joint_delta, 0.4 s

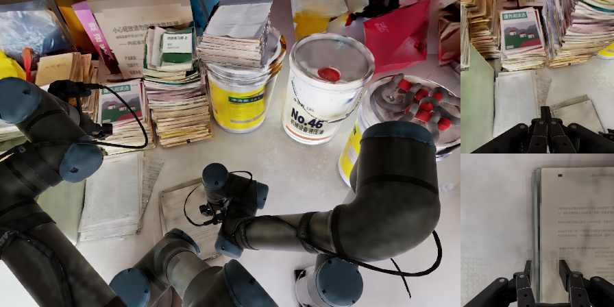R joints -22 -96 -133 -41 88 231, 279 41 39, 0 0 -100, -29 96 0, 42. L joints -45 -55 -110 -86 73 40, 372 352 421, 46 0 -89, 3 -100 2, 0. Camera -86 9 1005, 55 -2 -84, -4 -100 -1

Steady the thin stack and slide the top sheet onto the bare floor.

R501494495510500501499
